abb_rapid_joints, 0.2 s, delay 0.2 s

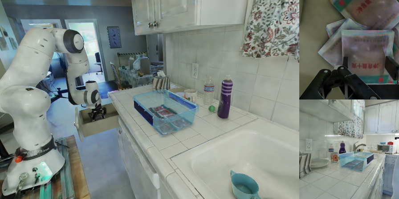R joints 37 38 11 -130 -14 175 142, 329 430 -148, 0 16 -99, 99 13 3, 64. Camera 156 -695 438, 47 79 -38, 84 -53 -7
MoveAbsJ [37.0,37.7,10.7,-130.4,-14.1,174.8,141.9], vmax, fine, tool0;
g_MoveTo 64.1;

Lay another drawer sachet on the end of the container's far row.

MoveAbsJ [32.9,28.9,15.1,-134.5,-12.6,169.6,140.6], vmax, fine, tool0;
g_MoveTo 55.7;
